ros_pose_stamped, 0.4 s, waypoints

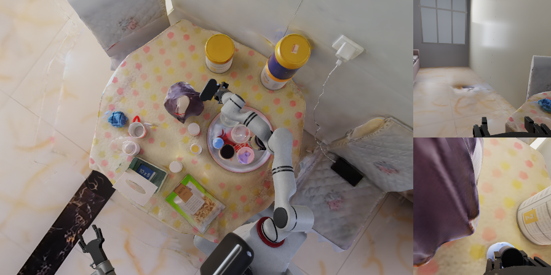R 486 -501 80, 37 -21 -91, 12 -95 28, 34. L 515 320 213, 92 -28 -28, -28 -96 5, 63. Camera 305 -203 1534, 6 -6 -100, -78 -63 -1
right_pose: {position: {x: 0.4860, y: -0.5014, z: 0.0804}, orientation: {x: 0.972, y: 0.086, z: 0.177, w: 0.126}}
right_gripper: {position: 0.0340}
left_pose: {position: {x: 0.5151, y: 0.3197, z: 0.2133}, orientation: {x: 0.795, y: -0.097, z: 0.590, w: 0.104}}
left_gripper: {position: 0.0628}

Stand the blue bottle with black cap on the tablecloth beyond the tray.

right_pose: {position: {x: 0.4871, y: -0.5000, z: 0.0789}, orientation: {x: 0.971, y: 0.090, z: 0.180, w: 0.128}}
right_gripper: {position: 0.0488}
